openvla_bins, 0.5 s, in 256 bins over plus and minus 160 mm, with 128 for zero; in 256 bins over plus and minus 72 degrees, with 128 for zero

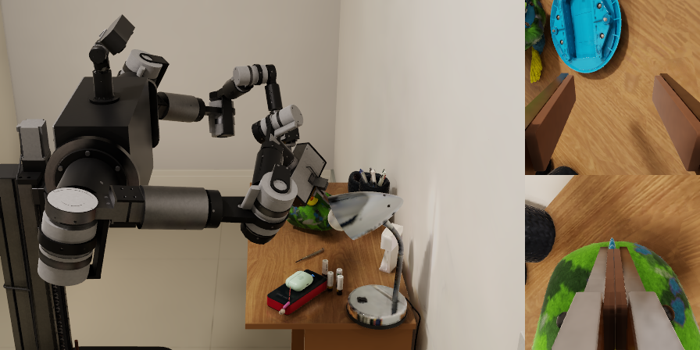R 171 73 2120, 60 61 52, -41 79 -45, 0. L 67 -10 2342, 15 98 -10, -47 16 87, 43. Camera 1083, 0 -90 -43

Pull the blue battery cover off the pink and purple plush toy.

128 128 128 128 128 128 0 112 150 96 166 112 132 152
